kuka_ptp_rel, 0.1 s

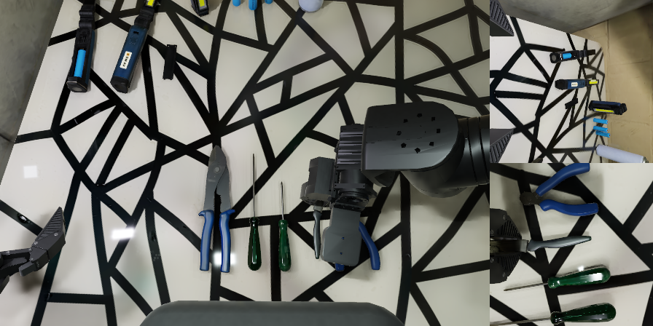R joints -102 -45 133 -129 14 7 60, 285 -126 51, 1 0 -100, 17 99 0, 17. L joints 62 9 49 -155 30 36 -31, 270 338 171, 80 -22 -56, -27 -96 -1, 108. Camera 145 2 846, 25 1 -97, 0 -100 -1

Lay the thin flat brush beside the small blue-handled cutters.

R: PTP_REL {A1 1.21, A2 0.98, A3 0.52, A4 0.81, A5 1.16, A6 0.33, A7 -0.97}
R: GRIP(0.0)
